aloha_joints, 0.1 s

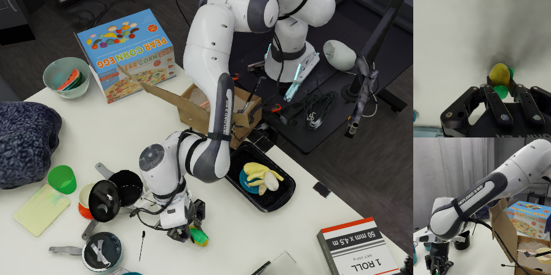R joints -2 53 25 -82 1 134 -86, 684 280 26, -5 34 -94, -99 -15 0, 33. Camera 904 593 1132, -35 -41 -84, -75 66 -1
[-0.031, 0.919, 0.432, -1.423, 0.017, 2.340, -1.499, 0.38]

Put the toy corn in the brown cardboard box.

[-0.087, 0.781, 0.457, -1.517, 0.045, 2.284, -1.480, 0.00]
